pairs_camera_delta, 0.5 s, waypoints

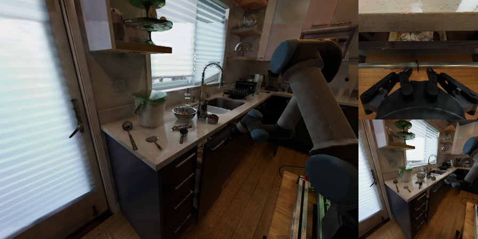R 340 162 1018, -38 67 63, 68 -25 68, 44. Camera 432, 2 -93 -37

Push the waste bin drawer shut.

position x=-28 y=-13 z=+23 rotation rx=+2.3 ry=-0.7 rz=+1.5
